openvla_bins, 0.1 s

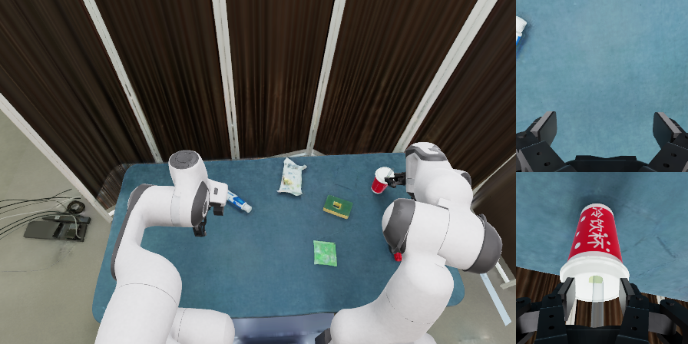R 548 23 1272, -25 -4 97, -91 35 -22, 40. L -170 157 1010, 1 57 82, -6 82 -57, 85. Camera 1224, -1 -55 -83

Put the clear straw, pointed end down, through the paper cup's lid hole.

128 128 128 128 128 128 119 128 128 128 128 128 128 255
